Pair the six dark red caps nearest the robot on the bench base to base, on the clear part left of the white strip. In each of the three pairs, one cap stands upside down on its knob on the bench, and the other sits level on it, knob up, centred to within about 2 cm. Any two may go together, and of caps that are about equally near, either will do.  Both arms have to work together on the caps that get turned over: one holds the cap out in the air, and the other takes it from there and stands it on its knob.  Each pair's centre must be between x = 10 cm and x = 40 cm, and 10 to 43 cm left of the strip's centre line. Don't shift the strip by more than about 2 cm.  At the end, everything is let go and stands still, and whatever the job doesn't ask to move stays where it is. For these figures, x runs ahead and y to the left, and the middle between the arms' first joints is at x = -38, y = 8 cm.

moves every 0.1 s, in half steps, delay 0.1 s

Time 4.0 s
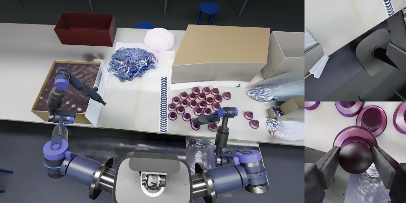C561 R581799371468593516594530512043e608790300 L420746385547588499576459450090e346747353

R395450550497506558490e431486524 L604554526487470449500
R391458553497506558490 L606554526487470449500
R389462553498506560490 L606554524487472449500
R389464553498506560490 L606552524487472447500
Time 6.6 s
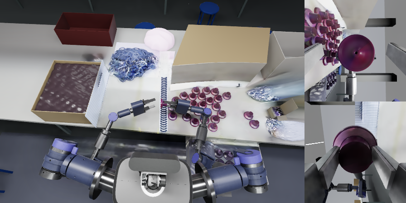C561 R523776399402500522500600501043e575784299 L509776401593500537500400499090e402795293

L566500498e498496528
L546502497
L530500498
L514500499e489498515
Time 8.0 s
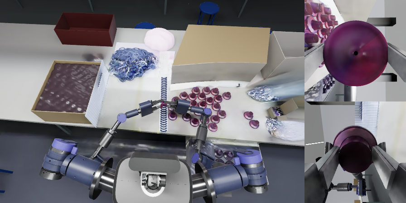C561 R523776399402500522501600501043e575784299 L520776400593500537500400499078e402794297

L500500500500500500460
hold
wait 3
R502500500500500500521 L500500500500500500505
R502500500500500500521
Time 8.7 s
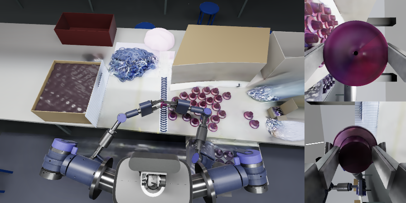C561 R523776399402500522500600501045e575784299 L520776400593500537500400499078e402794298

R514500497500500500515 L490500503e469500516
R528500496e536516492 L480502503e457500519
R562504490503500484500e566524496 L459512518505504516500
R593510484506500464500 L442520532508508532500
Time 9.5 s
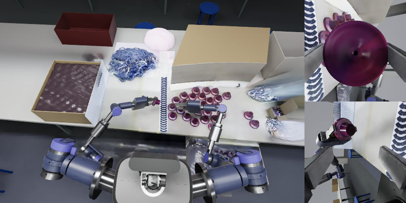C561 R548778394410537523540592507063e597789302 L506783409591530530534407489078e387788318

R603528476512500431500 L461540554517512555500
R603530476512500433500 L463542556517512555500
R599540474512500433500 L469546552517514557500
R597548474512500433500 L471548550517514557500
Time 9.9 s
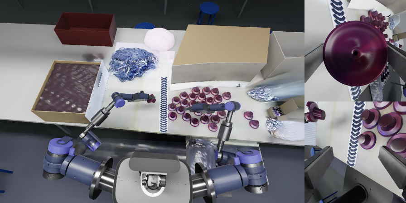C561 R569784389438573528578561514063e615788305 L498793420574561528567430474078e385778338

R587560477512500433500 L475552546517512555500
R577572479512498433500 L476556541517512555500
R553576485509498443500 L484556531517514557500
R533574490507500453500 L491550521517514557500
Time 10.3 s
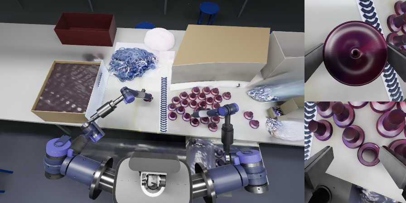C561 R585798384478591535597516517063e629788302 L492805429546583531586467461078e392767351

R516552495505500476500 L495534512515510547500
R506532498502500494500 L498520506512508537500
R504516500 L500508502505506520500
R502506498
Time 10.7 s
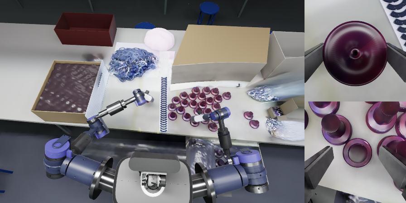C561 R588807383492592538598501518063e632789298 L491812431521590537588499453078e402760356

hold
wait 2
R502522502 L500510500
R504544502 L502520500
R504554500 L502526502
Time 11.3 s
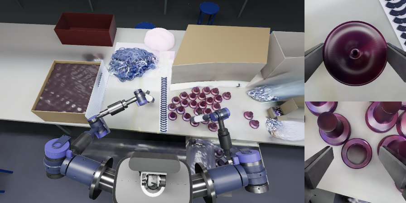C561 R589812383492592538598501517063e633789295 L491814431520591537588500452078e404760356

R504554500498500498500 L502532500
R502540498 L502524500
R500524498 L502514500
R500510500 L500506500
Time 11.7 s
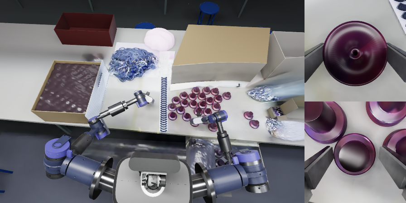C561 R589819383493593537599500517063e634790290 L491818432520591537588500453078e404761355

hold
hold
hold
R500500500500498500460 L500500500500500500514
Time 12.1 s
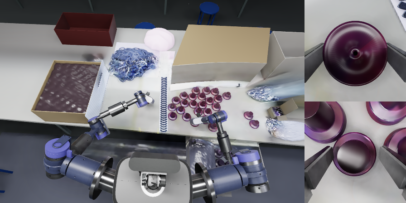C561 R590820383494593537599500517063e634790290 L491819432520591537588500453078e404761355

R500500500500498500460 L500500500500500500512
R500500500500500500460 L500500500500500500506
R498500500500500500460
R500502500500500500460
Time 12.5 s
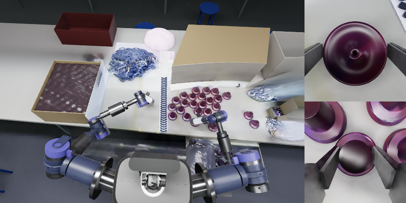C561 R589820384493593537598500518042e634790290 L491819432520591537588500453089e404761355

R500500500500500500460
R498484500 L500490500
R498470500 L498480500
R482436505499502516490 L494458496497496484500
R467406510498504530490 L492440492492492470500
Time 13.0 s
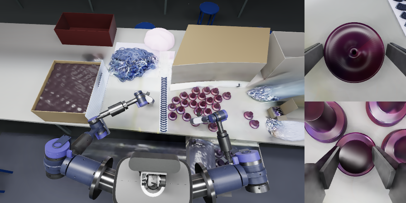C561 R589816383492593536598502518042e632790292 L492816431522590537588498452089e402762355

R443408515499506546490 L483436489487490457500
R425420519497506556490 L485436483485488447500
R411434521497506558490 L481440477483486443500
R403446526497508558490 L482442471483486443500
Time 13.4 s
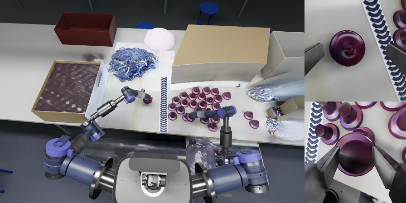C561 R576798387462585536593535514042e624790297 L489802428548582531585465461089e389767350

R397456524495508558490 L480446467483486445500
R395462524495506558490 L484446463485488445500
R393464524497506558490 L485450457483488445500
R393466524495508558490 L487454451483486445500
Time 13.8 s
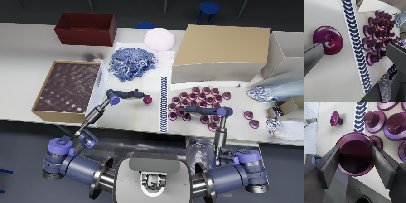C561 R555789392432563537570571508042e607792294 L486789421576559528565429474089e377778336

R395466524496508560490 L497458448483486443500
R395464524496506560490 L505462444483488443500
R407462522495506558490 L521468445483488445500
R421462519495508558490 L533472448483486445500
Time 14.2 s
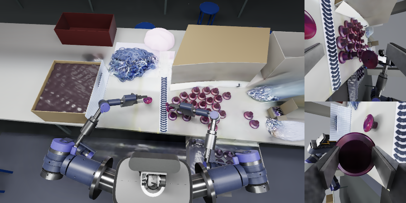C561 R533781398413530540534594503042e590792287 L486780411591527531532406489089e375788315

R447472511497506550490e462494468 L548480457485488453500
R468480506496504540490e488500475 L556488467488492461500
R486492503497502520490 L557492479493496478500
R496498502 L553498487496498494500
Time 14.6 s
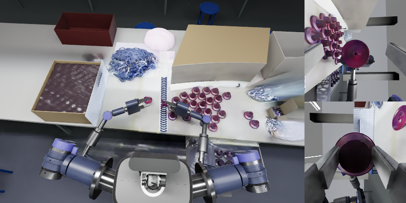C561 R523776400410502543502600500042e581790282 L497776402593501537502400499089e385794298

Re526508496 L538498494
Re534510496 L522498499
L510500499
hold
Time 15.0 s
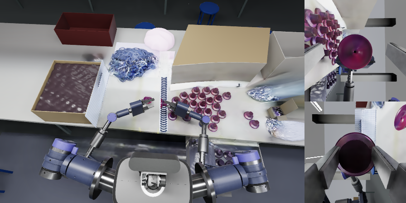C561 R523776400410500543501600501042e583791281 L503775401593500537501400499089e390794296

hold
hold
hold
hold
hold
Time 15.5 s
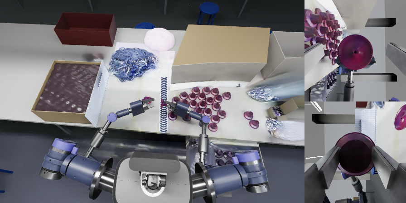C561 R523776400410500543501600501042e584791281 L503776401593501537501400499089e390794296

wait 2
L528500498
L556500497
L566498496
L566498496500502498500
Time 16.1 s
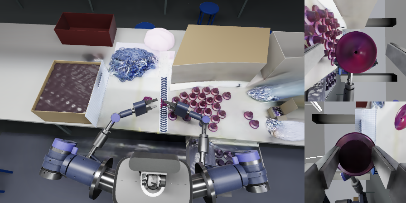C561 R523776400410500543501600501042e584791281 L510776401593501537501400500089e394794297

L548498497e511496521
L528498498e493496520
L512500499
hold
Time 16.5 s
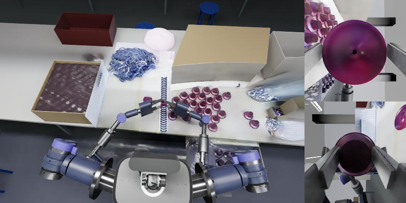C561 R523776400410500543501600501042e584791281 L519775400593500536500400500089e398794300

hold
hold
L500502500500500500460
L500502500500500500460
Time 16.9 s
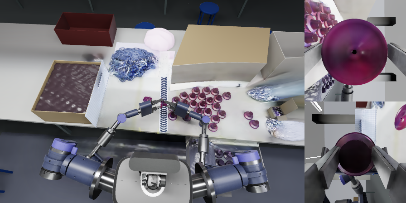C561 R523776400410500543501600501042e584791281 L520775400593500536500400500083e398794300

L500500500500500500460
L500500500500500500460
L500500500500500500460
hold
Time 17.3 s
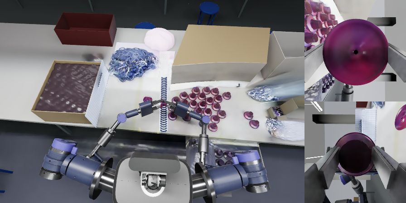C561 R523775400410500543500600501042e584791281 L520776400593500536500400500077e398794300

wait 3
R502500500500500500521 L500498500500500500505
R504500500500500500521
R518500497500500500516 L490502501
R534500496e538510498 L482502501e471500510
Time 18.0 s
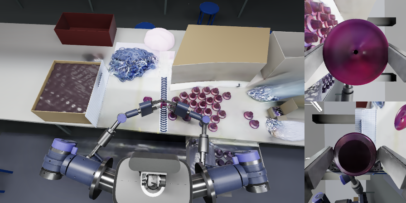C561 R523776400410500543501600500062e586792281 L519776400593500536500400500077e397793301

R578506493499500482500e578514505 L464508502505504516500e451496523
R616508489500500464500 L446518503510506529500
R629512486501498446500 L442528507515510543500
R629516484500498434500 L446534507517512553500
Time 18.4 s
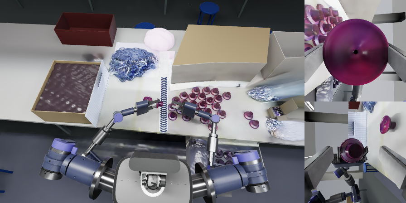C561 R541777398411516542518598499062e602793284 L511779401593512534514401496077e389792306

R631516486500498432500 L450538507519512557500
R631518486500498432500 L452542507517512557500
R631524486500498432500e602468558 L456546507517512557500
R629526486500498432500e591464553 L460548506517512557500
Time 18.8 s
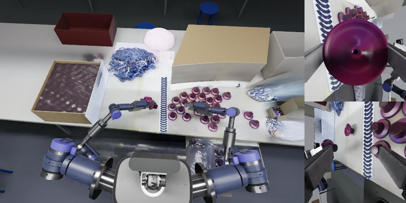C561 R568781394429557540562578499062e628790294 L501788401584546529552417481077e381787320

R627532486498498432500 L466552506517514555500
R627540484498498432500 L470552508517514555500
R619554485500498432500 L476556505517512557500
R613564485500498432500 L480556505517512557500
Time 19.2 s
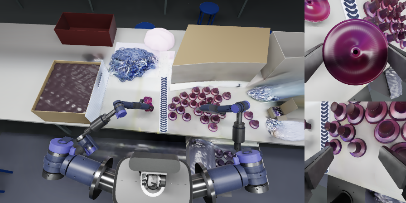C561 R594789391464585538592539499063e645782302 L494800402562573529578448466077e382780333

R583574489499500442500 L486550505517512555500
R558580493499500454500 L492544504517514555500
R528562494499498476500 L496528504515512547500
R512540497500500494500 L498514504512508537500
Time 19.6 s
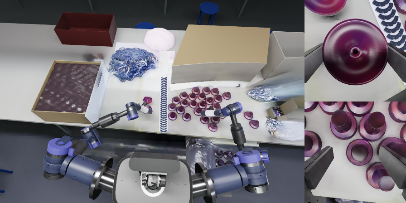C561 R609804389498593538600502500063e653779301 L490811403531589534588487455077e391773344

R502518500 L500504502507504520500
R500506498
hold
hold
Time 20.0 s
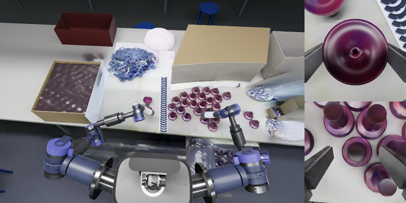C561 R610808388499593538600501500063e654780298 L491812402521591537588500452077e397770347

hold
R502520502 L500510500
R504544504 L500520500
R504554502 L500528502
R502554500498500498500 L500534500
R500538500 L500526498
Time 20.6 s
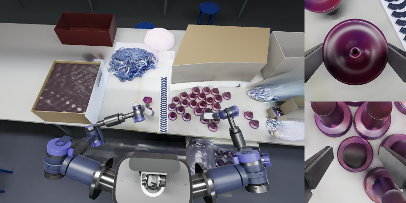C561 R611816389500592538600500500063e655781294 L491816403521590537588500452077e397771346

R500522500 L500518498
R500510500 L500508500
hold
hold
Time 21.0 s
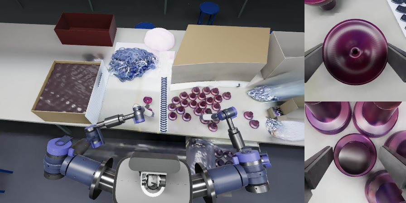C561 R611820389500593538600500500063e654782293 L491819403521590537588500452077e396772345

hold
R500500500500500500460 L500500500500500500514
R500500500500500500460 L500500500500500500513
R500500500500500500460 L500500500500500500506
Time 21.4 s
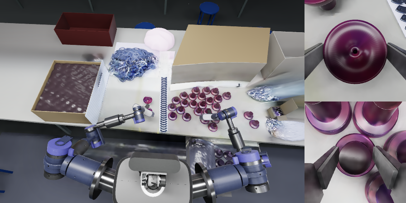C561 R611820389500593538600500500044e654782293 L491819403521590537588500452086e396772345

R500500500500500500460
R500500498500500500460
R500500500500498500460
R500482500 L498492500
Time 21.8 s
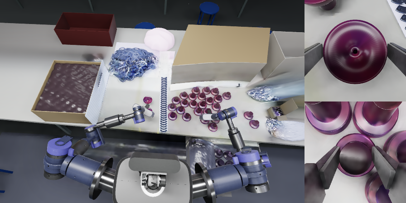C561 R611820389500593538600500500042e654782293 L491819403521590537588500452089e396772345

R496462500 L498484500
R468426504501502516490 L496466500495496484500
R442396509502502532490 L496450500490494471500
R413404513503500546490 L490446503487490457500
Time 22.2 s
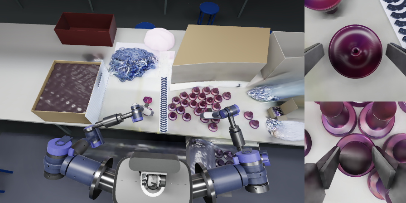C561 R608810390494593537600507500042e652781297 L490814403526590536588493453089e393773344

R391422515503500554490 L492446500485488447500
R377442515501502558490 L488448499483486445500
R373452516502502560490 L488446499483486445500
R369460514502502560490 L488446499483486445500
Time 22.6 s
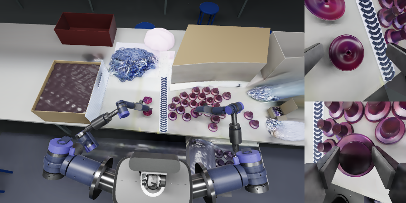C561 R584794393459582539589545500042e640785300 L489802403556577530581455464089e380778335

R369466514501502558490e398534470 L488446499485486443500
R367468514501500558490e390532465 L490446499485486443500
R367468516502500560490 L490448497483488445500
R369466516502502560490 L498446496483488445500
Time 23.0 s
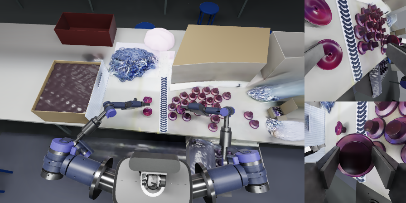C561 R556787396429557541562578500042e620791293 L487790403581551529558422478089e371785320

R369466514499502558490 L504444498483486443500
R382464511499502558490 L520452495483486443500
R398462510502502560490 L534462494481488445500
R432472506501502550490 L548476493483490453500
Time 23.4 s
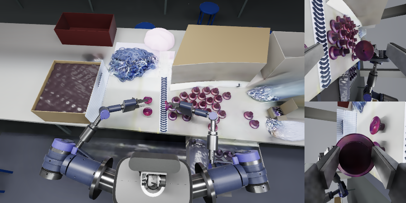C561 R531779400412521542524597501042e599794285 L490778402593518533522403492089e373790306

R460480504498502540490 L552484497488490461500
R484490503499500522490 L550492495493496478500
R494498500498500508490 L544498495498500494500
L530498498
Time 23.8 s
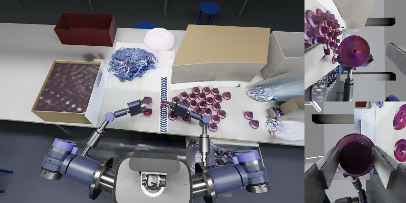C561 R523776400410501543501600500042e589792281 L500776401593500536500400499089e383794298

L518498501
Re516504501 L508498500
Re516504501 L502500500
hold
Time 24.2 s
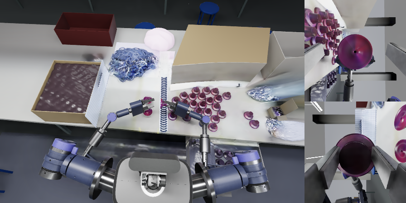C561 R523776401410500543500600501042e589793281 L503776401593500536500400499089e386794299

hold
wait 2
L528500498
L556500499
L566500496
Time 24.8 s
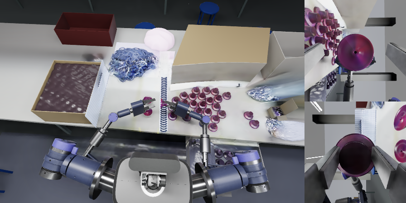C561 R523776401410500543500600500042e590793281 L507776401593500536500400499089e388794299

L564500496500498500500
L548500495
L530498496
L514498499e499498510
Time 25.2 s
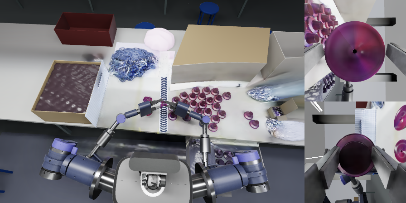C561 R523776401410500543500600500042e590793281 L518776400593500537500400499089e396794300

L504500500e490498509
hold
hold
hold
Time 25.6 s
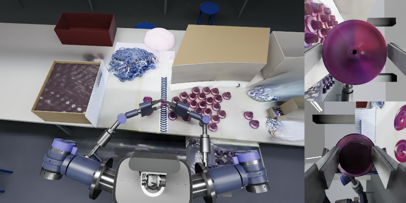C561 R523776401410500543500600500042e590793281 L519776400593500537500400499089e396794301

L500500500498500500460
L500500500498500500460
L500498500500500500460
L500500500500500500460
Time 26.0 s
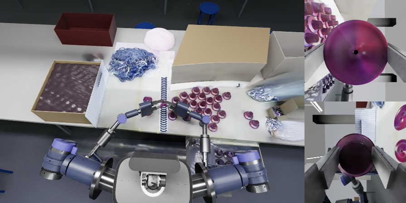C561 R523776401410500543500600500042e590793281 L519776400593500537500400500077e396794301

L500500500500500500460
hold
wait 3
R502500500500500500521 L500500500500500500505
R504500500500500500521
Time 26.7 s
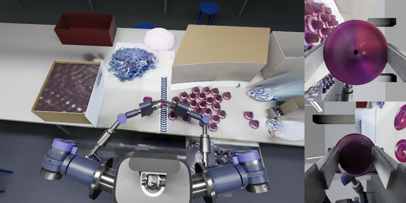C561 R523776401410500543500600500046e590793281 L519776400593500537500400500077e396794301

R508500500500500500516 L488500501
R510500499 L474502502
R528502496505496484500 L446510505505504516500e445496517
R544502495508494469500e568506528 L422520505508506530500e424490531
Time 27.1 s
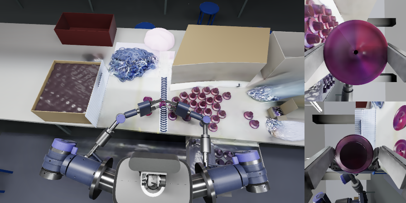C561 R525776400409502542502600501062e593793282 L516776400593502537502400500077e392793302

R552506497513492455500 L412528507513510545500
R550512495517490445500 L414530507517512553500
R546520495517490443500 L415532511519512557500
R542530495515488443500 L414536509517512557500
